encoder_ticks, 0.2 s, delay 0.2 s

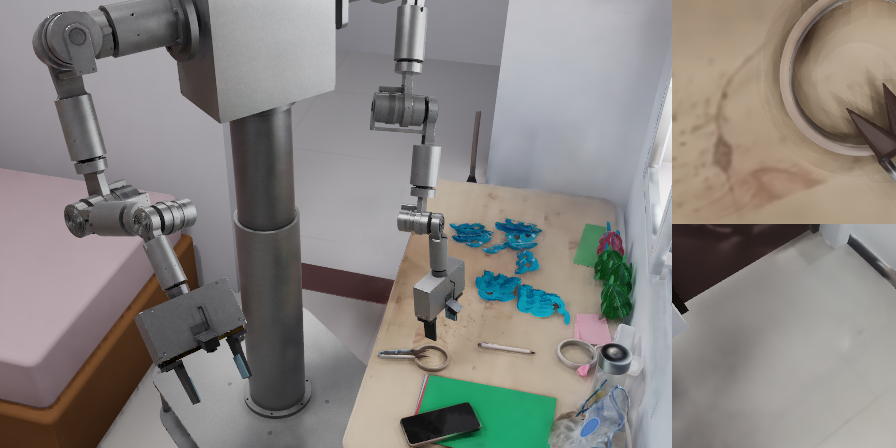R joints 112 -87 70 91 -6 -67 -160, 528 -396 435, 73 1 -68, 2 -100 1, 82. L joints -114 -111 117 4 28 25 -73, 360 265 86, 11 4 -99, 26 -97 -1, 81. Torso joints 285. Base. Camera 1310 -737 1307, -67 48 -56, 59 81 0
3327,1053,2844,3080,1978,1289,233,82,753,787,3381,2093,2367,2334,1215,81,285,0,0,2048

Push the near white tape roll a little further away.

3342,1056,2841,3112,1987,1244,230,82,750,795,3354,2024,2283,2401,1337,82,268,0,0,2048
